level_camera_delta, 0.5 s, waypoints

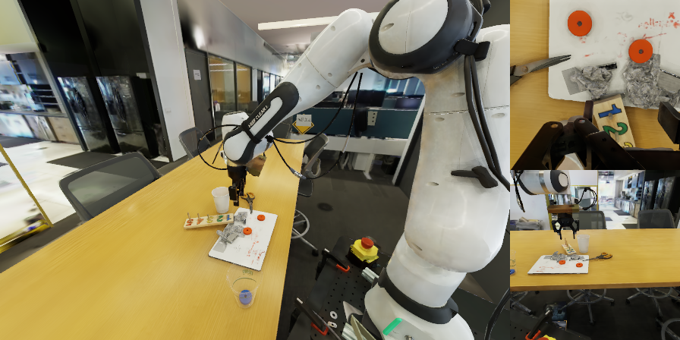R -64 424 612, 2 100 2, -22 2 -98, 63. Camera 565, 0 43 90, 100 0 0

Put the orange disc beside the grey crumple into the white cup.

R534572454498477502501
